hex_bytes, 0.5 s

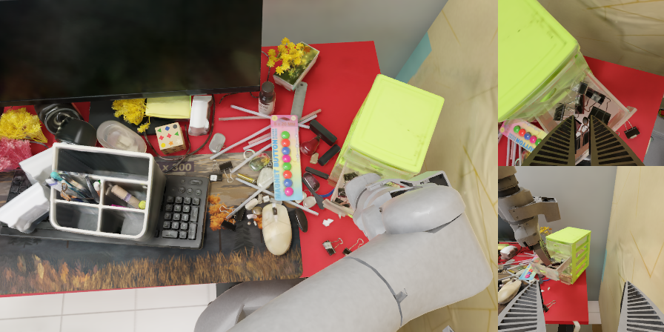R 355 591 -53, -5 38 92, 100 -2 6, 119. L 217 696 175, 14 93 32, 40 24 -88, 20. Camera 841, 0 95 32, 100 0 0

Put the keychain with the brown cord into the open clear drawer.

800800800800800800024778873458800800800D2A
